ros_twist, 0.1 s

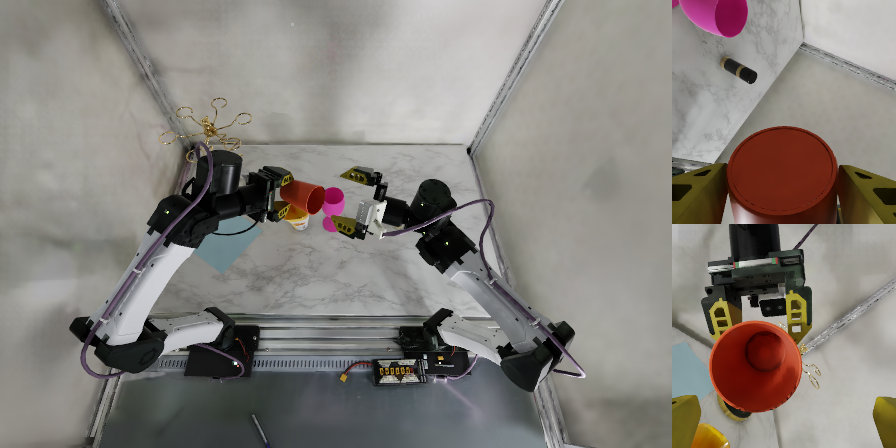R 214 -20 415, 28 96 3, 61 -20 77, 88. L 253 95 381, 57 -64 -51, 55 -17 82, 54. Camera -159 -6 948, 50 -1 -87, 0 -100 1

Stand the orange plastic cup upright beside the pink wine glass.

right_twist: {linear: {x: 0.000, y: 0.000, z: 0.000}, angular: {x: 0.00, y: 0.00, z: 0.00}}
right_gripper: {position: 0.088}
left_twist: {linear: {x: 0.003, y: 0.001, z: -0.004}, angular: {x: 0.00, y: 0.00, z: 0.00}}
left_gripper: {position: 0.013}
